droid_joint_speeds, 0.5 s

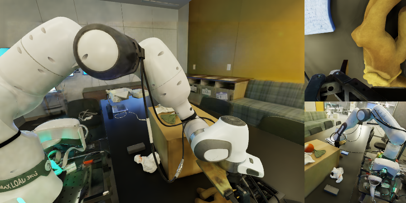R joints -15 58 -3 -92 7 155 -14, 656 -210 83, 9 -1 -100, 15 99 0, 85. Camera 270 -430 613, 35 89 -31, 92 -38 -6

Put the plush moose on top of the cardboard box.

[0.03, 0.02, -0.01, 0.05, 0.00, -0.03, 0.04, 0.00]
